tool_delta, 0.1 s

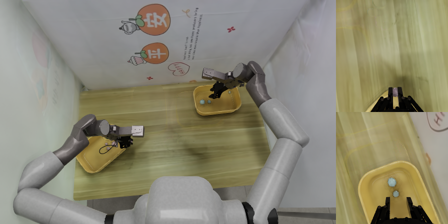R 207 1083 550, -40 91 10, 24 0 97, 33. L -199 1085 293, 36 93 0, -2 1 -100, 9. Camera 1201, -2 92 38, 100 2 0

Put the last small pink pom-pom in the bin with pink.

R500500500500500500501 L435506486497497506491
